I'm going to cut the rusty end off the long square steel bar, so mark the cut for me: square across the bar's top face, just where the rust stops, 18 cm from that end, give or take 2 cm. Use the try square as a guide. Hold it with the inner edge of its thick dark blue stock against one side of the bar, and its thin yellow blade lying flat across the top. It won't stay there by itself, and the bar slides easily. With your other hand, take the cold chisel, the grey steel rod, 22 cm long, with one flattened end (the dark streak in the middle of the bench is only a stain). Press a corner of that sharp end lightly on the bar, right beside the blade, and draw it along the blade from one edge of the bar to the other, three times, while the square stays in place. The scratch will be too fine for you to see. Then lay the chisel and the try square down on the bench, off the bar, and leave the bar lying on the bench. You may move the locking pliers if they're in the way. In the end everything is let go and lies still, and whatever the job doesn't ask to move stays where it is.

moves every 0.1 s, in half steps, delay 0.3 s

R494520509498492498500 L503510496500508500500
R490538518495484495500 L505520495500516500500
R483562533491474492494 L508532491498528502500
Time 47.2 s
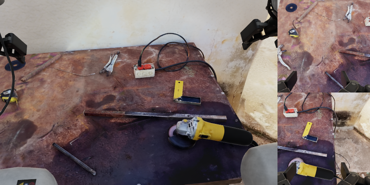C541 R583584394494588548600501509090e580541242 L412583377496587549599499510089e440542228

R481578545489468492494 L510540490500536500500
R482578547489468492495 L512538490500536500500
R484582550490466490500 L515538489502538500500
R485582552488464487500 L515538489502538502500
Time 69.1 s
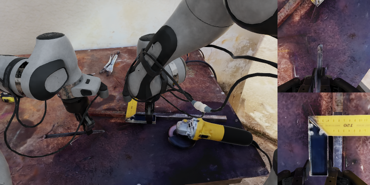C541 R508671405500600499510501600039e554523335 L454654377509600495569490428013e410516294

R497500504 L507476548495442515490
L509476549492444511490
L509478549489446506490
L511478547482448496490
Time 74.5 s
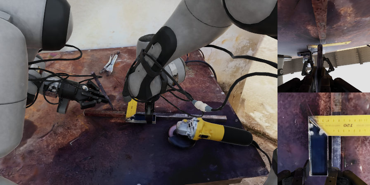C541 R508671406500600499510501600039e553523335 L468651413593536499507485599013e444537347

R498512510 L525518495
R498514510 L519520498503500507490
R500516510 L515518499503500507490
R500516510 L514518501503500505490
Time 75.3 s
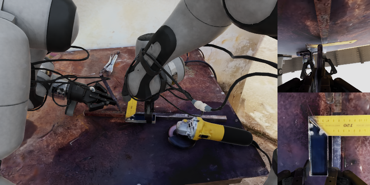C541 R507671406501600499509501600039e553523336 L476652412594534498508485599013e447537346

R500516510 L498512502503500507490
R498510508 L498512502503500505490
R499506506 L496510501
R499504506 L496508501
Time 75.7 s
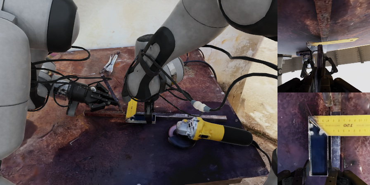C541 R507673406502600498510501600039e553524337 L476653412594534498508485599013e447537346

R499504504 L498506500
R499504504 L498504500
R500504502
hold
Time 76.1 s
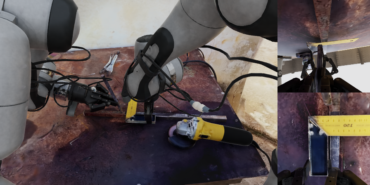C541 R507673407502600499510501600039e552524337 L476654412593536498508485599013e447537346

hold
hold
hold
hold
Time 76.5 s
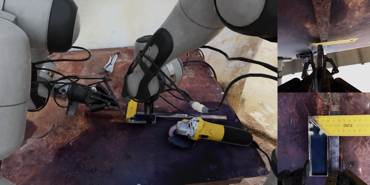C541 R507674407502600499510501600039e552525338 L476654412593536498508484598013e447537346

R499500504
R501500504
R501500506
R501502506
R501502506
R501502504
R501502504
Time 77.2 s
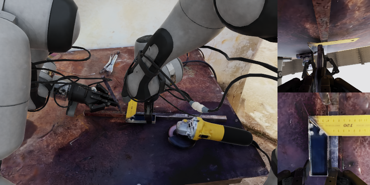C541 R507673408502600499510501600039e551525338 L476654412593536498508484598013e447537346

R501500504
R501500504
R501500504
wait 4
R502504500 L504502501
R500506498498500498490 L506506499
R500510498 L510508500
R500514498497500495490 L512510502
R500518500 L514512503
R500524500 L513514505
R500524498 L511514504
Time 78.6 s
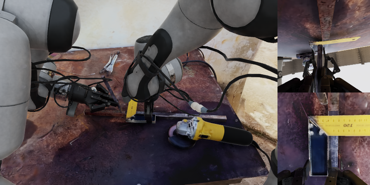C541 R507674409502600499510501600039e551525338 L476654412593536498508484598013e447537346

R501530496 L509516506
R501534496495502497490 L509516506
R503538495495502497490 L509518506
R504538493495502497490 L507516505
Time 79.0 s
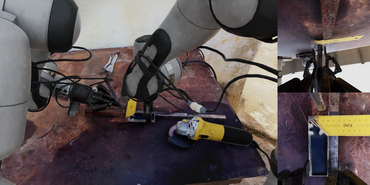C541 R507674410502600500509500600039e551526339 L478654412593535498508484598013e448537346

R504538491495502497490 L507516505
R504538489495502497490 L505514505
R505538487495502497490 L505514505
R505538487495500497490 L505514505
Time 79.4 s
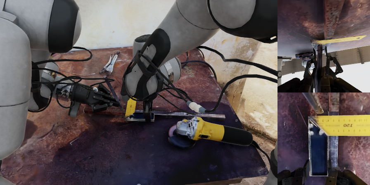C541 R506674411502600500509500600039e550526339 L478654412594535498508484598013e448537347

R505538487495500497490 L505512505
R505538487495502497490 L504510503
R505538487495502497490 L502506502
R505538487495502497490 L499502504
R505538487495502497490 L499498506
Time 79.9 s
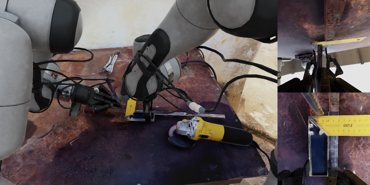C541 R506674411502600500509500600039e550526339 L479656412593536498508484598013e448538347

R505538487495502497490 L497498505
R505538487495502497490 L497498504
R505538487495502497490
R505538487495502497490
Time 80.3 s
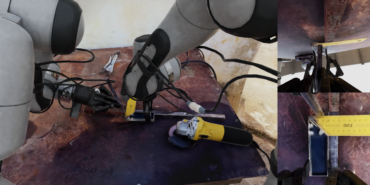C541 R506674411502600500509500600039e550526339 L479656413593536498508484598013e449538347

R505538487495502497490
R505538487495502497490
R505538487495502497490
R505538485493502495490 L496496501
R505540483491502494490 L495492503
R506540481491502494490 L492492509
R506542479489500492490 L491492513
R506542479489500494490 L493494513
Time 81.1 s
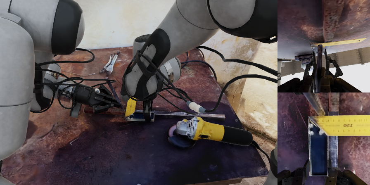C541 R506674411502600500509500600039e550526339 L478656413593536499508484598013e449539347

R506542479489500494490 L498496512
R506542479491500494490 L499498506
R506542479491500494490
R506542479491500494490
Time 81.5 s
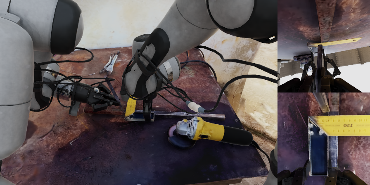C541 R506674411503600499509501600039e550526340 L477656415593537499507483598013e448539348

R506542479491500494490 L502496498
R506542479493500495490 L502494498
R506542479493500495490 L502494498
R506542479493500495490 L502496498
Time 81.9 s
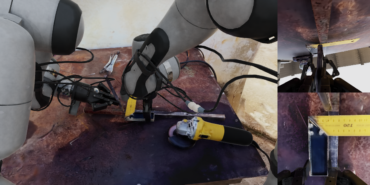C541 R506674411503600499509501600039e550526340 L477656416593537499508483598013e448539348

R506542479493500495490 L501498496
R506542479493500495490
R506542479493500495490
R506542479493500495490
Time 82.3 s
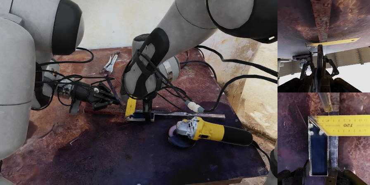C541 R506674411503600499509501600039e550526340 L478655416593536499508484598013e448539348

R506542479493500495490
R506542479493500495490 L500500502
R506542479493500495490 L501500506
R506542479493500495490 L501502506
R506542479493500495490 L503504507
R506542479493500495490 L503506505
R506542479493500495490 L504508503
R506542479493500495490 L506508501
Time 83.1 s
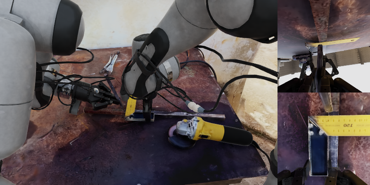C541 R506674411503600499509501600039e550526340 L478655416593536498508484598013e448540349

R506542479493500495490 L506508501
R506542479493500495490 L508508502
R506542479493500495490 L508508502
R506542479493500495490 L508506502
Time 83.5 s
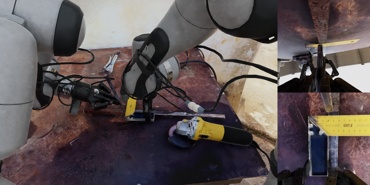C541 R506674411503600499509501600039e550526340 L478656416593536498508485598013e449540349

R506542479493500495490 L507506504
R506542479493500495490 L507506504
R506542479493500495490 L507506505
R506542479493500495490 L505506505
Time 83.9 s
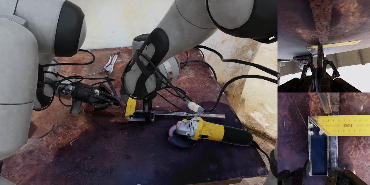C541 R506674411503600499509501600039e550526340 L478657416593536497509485599013e449541350

R506542479493500495490 L505506505
R506542479493500495490 L505506505
R506542479493500495490 L505506505
R506542479493500495490 L505506505
R506542479493500495490 L503506505
R506542479493500495490 L501506504
R506542479493500495490 L499506504
R506542479493500495490 L500506502
R506542479493500495490 L500506502
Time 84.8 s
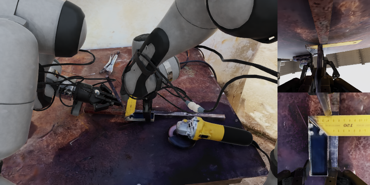C541 R506674411503600499509501600039e550526340 L479657416593536497508485599013e449541350

R506542479493500495490 L500506502
R506542479493500495490 L500506500
R506542479493500495490 L499508504
R506542479493500495490 L500508508
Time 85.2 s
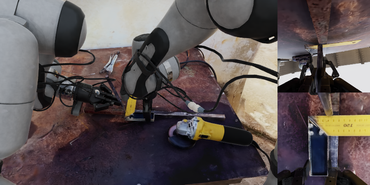C541 R506674411503600499509501600039e550526340 L479657416594535498508484598013e449541350

R506542479493500495490 L500508510
R506542479493500495490 L499508514
R506542479493500495490 L501508515
R506542479493500495490 L499508514
R506542479493500495490 L500508512
R506542479493500495490 L500508512
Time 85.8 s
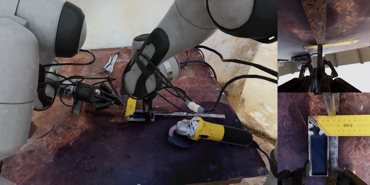C541 R506674411503600499509501600039e550526340 L479657418594535499508484598013e449542350

R506542479493500495490 L500508512
R506542479493500495490 L500508512
R506542479493500495490 L500508512
R506542479493502495490 L500508512
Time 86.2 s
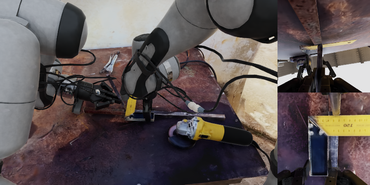C541 R506674411503600499509501600039e550526340 L479657420594535499508482598013e449542351

R506542479493500495490 L499508514495498503490
R506542479493500495490 L499508514495498503490
R506542479493502495490 L499506514493500503490
R506542479493500495490 L499498514494500501490
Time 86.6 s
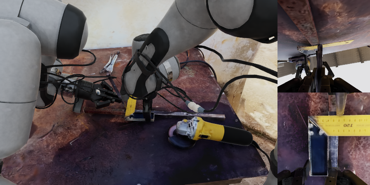C541 R506674411503600499509501600039e550526340 L479658422594535499508482598013e449544352

R506542479493500495490 L495484515
R506542479493502495490 L491472515
R506542479493500495490 L490458510
R506542479493502495490 L489448504
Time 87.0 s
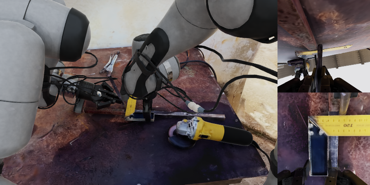C541 R506674411503600499509501600039e550526340 L479660423593537499508482598013e450545353

R506542479493502495490 L491442492
R506542479493502495490 L491434482
R506542479493502495490 L493438466
R506542479493502495490 L494446448494502499490
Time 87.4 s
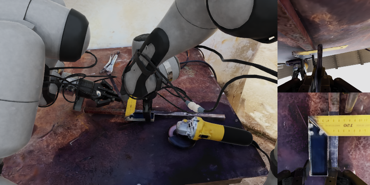C541 R506674411503600499509501600039e550526340 L478659426593537500507482598013e449545353

R506542479493502495490 L495456444494502499490
R506542479493502495490 L496466440494504501490
R506542479493502495490 L498474440494504501490
R506542479493500495490 L497478442496506501490
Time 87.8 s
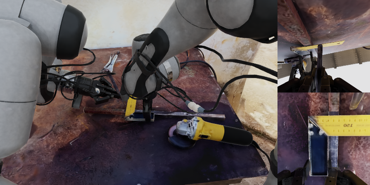C541 R506674411503600499509501600039e550526340 L478656424593536501506482598013e448543351

R506542479493502495490 L496482446498506502490
R506542479493502495490 L496482450498506502490
R506542479493500495490 L496480456498506502490
R506542479493502495490 L497480463
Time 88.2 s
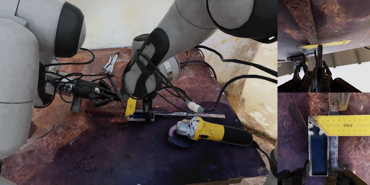C541 R506674411503600499509501600039e550526340 L478656421593535501505483598013e448542351

R506542479493502495490 L498482467498506502490e488472477
R506542479493502495490 L498484467498506502490e490474480
R506542479493502495490 L498488467498506502490
R506542479493502495490 L498488467497504504490
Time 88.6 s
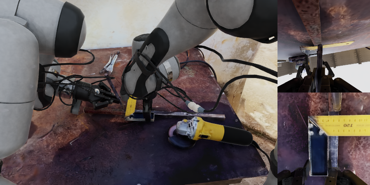C541 R506674411503600499509501600039e550526340 L478657420594535501505483598013e448542350

R506542479493502495490 L498486467497504504490
R506542479493502495490 L498486469497504504490
R506542479493502495490 L496486469497504504490
R506542479493502495490 L496486469497504504490
R506542479493502495490 L498488471
R506542479493502495490 L498488479
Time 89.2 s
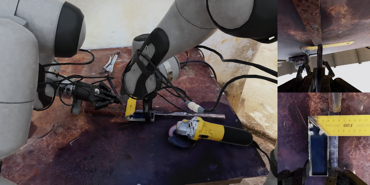C541 R506674411503600499509501600039e550526340 L478657419594535500506484598013e448541350

R506542479493502495490 L500488490
R506542479493502495490 L502488500
R506542479493502495490 L501490506
R506542479493502495490 L501496506
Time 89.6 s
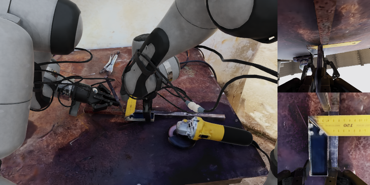C541 R506674411503600499509501600039e550526340 L477657415593537499508485599013e447539348

R506542479493502495490 L499500506
R506542479493502495490 L499502504
R506542479493502495490 L499502504
R506542479493502495490 L500500508
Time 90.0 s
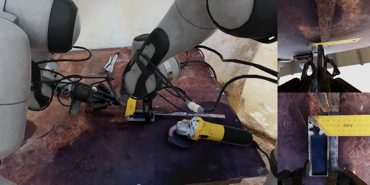C541 R506674411503600499509501600039e550526340 L478655415593537499507484598013e447538347

R506542479493502495490 L501500515
R506542479493502495490 L503502515
R506542479493502495490 L503504515
R506542479493502495490 L504508513
R506542479493502495490 L506512511
R506542479493502495490 L506514509
R506542479493502495490 L506516509
R506542479493502495490 L504518511
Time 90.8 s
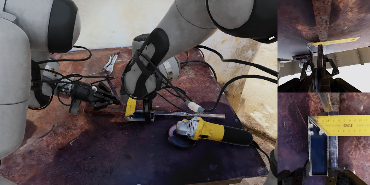C541 R506674411503600499509501600039e550526340 L478655416593537499508484598013e447538347

R506542479493502495490 L504520511
R506542479493502495490 L502520511
R506542479493502495490 L502520513
R506542479493502495490 L502520513
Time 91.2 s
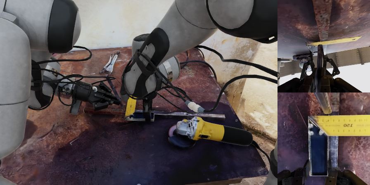C541 R506674411503600499509501600039e550526340 L478655415593536498508484598013e447538348

R506542479493502495490 L504520513
R506542479493502495490 L503518515
R506542479493502495490 L503518515
R506542479493502495490 L501516515
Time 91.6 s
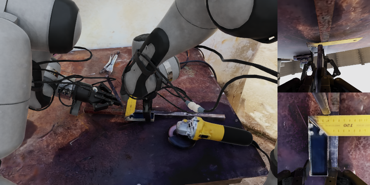C541 R506674411503600499509501600039e550526340 L479656415593537498508484598013e447539348

R506542479493502495490 L501516516
R506542479493502495490 L501516516
R506542479493502495490 L501514515
R506542479493502495490 L501510515
R506542479493502495490 L502506511
R506542479493502495490 L499506506
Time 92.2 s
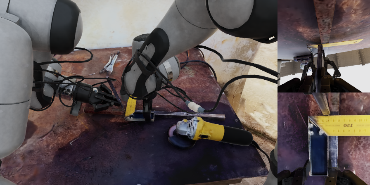C541 R506674411503600499509501600039e550526340 L479657416593537497509485598013e448539349

R506542479493502495490 L500508502
R506542479493502495490 L500508502
R506542479493502495490 L500508500
R506542479493502495490 L500508500
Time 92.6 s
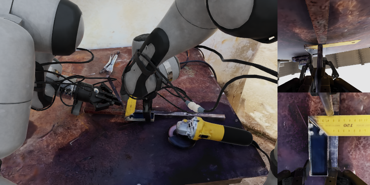C541 R506674411503600499509501600039e550526340 L479657417593536498508484598013e448540349

R506542479493502495490 L500508500
R506542479493502495490 L500508500
R506542479493502495490 L500508502
R506542479493502495490 L499508504
R506542479493502495490 L499508506
R506542479493502495490 L498508508
R506542479493502495490 L500508510
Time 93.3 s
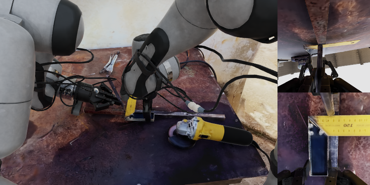C541 R506674411503600499509501600039e550526340 L479657417593536499507484599013e448541350

R506542479493502495490 L500508510
R506542479493502495490 L500508510
R506542479493502495490 L500508510
R506542479493502495490 L500508510
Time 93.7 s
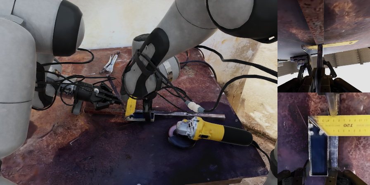C541 R506674411503600499509501600039e550526340 L479657419593536499507484599013e448541350

R506542479493502495490 L500508510
R506542479493502495490 L500508510
R506542479493502495490 L500508510
R506542479493502495490 L500508510
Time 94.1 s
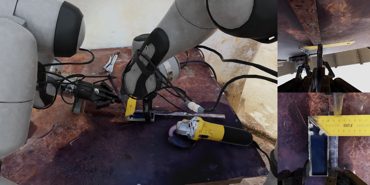C541 R506674411503600499509501600039e550526340 L479657421593536499507484599013e448542351

R506542479493502495490 L500508512
R506542479493502495490 L500504510
R506542479493502495490 L502496511
R506542479493502495490 L498480512
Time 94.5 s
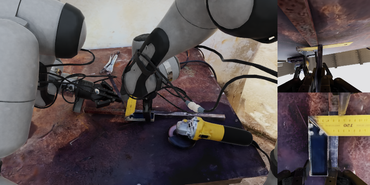C541 R506674411503600499509501600039e550526340 L479659422593536499507484599013e448543352

R506542479493502495490 L493466513
R506542479493502495490 L490454508
R506542479493502495490 L489444502
R506542479493502495490 L492438490
